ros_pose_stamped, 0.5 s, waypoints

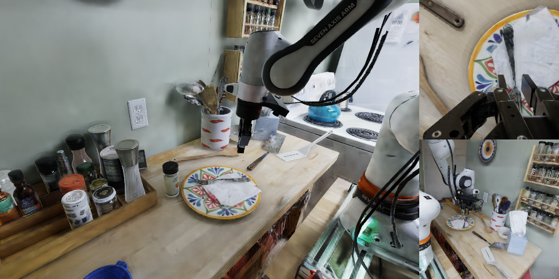R 373 136 146, 6 2 -100, -66 75 -3, 25. Camera 27 631 472, 63 -63 -45, -69 -72 4
pose: {position: {x: 0.3727, y: 0.1361, z: 0.1462}, orientation: {x: -0.350, y: 0.936, z: -0.002, w: 0.033}}
gripper: {position: 0.0250}

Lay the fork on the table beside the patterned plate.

pose: {position: {x: 0.3903, y: 0.1763, z: 0.1183}, orientation: {x: -0.439, y: 0.897, z: 0.023, w: 0.046}}
